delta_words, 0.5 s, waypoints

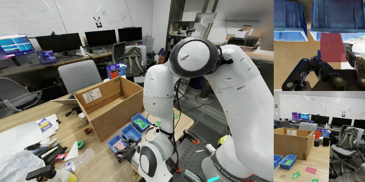R -144 642 316, -69 35 63, -68 0 -74, 57. Camera 738, -3 59 81, 100 5 0

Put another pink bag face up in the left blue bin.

R left 1 down 3 tipaway 0 close 39
